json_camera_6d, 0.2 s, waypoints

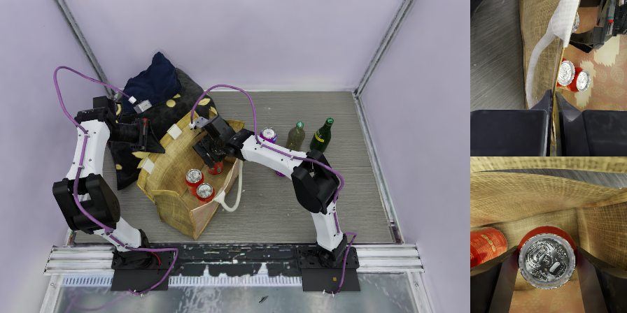R -85 -4 1011, -49 4 87, 65 -66 39, 66. L -242 -26 901, 75 7 66, 66 4 -75, 4. Camera 971, 0 -51 -86
{"right": {"position": [-0.085, -0.004, 1.011], "rotation": [-0.585, -0.754, -0.298, 0.646, -0.656, 0.390], "gripper": 0.066}, "left": {"position": [-0.242, -0.026, 0.901], "rotation": [0.076, -0.997, 0.019, 0.656, 0.036, -0.754], "gripper": 0.004}}

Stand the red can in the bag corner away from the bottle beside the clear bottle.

{"right": {"position": [-0.085, -0.021, 0.963], "rotation": [-0.550, -0.755, -0.356, 0.651, -0.655, 0.384], "gripper": 0.024}, "left": {"position": [-0.242, -0.026, 0.901], "rotation": [0.079, -0.997, 0.022, 0.659, 0.035, -0.751], "gripper": 0.000}}
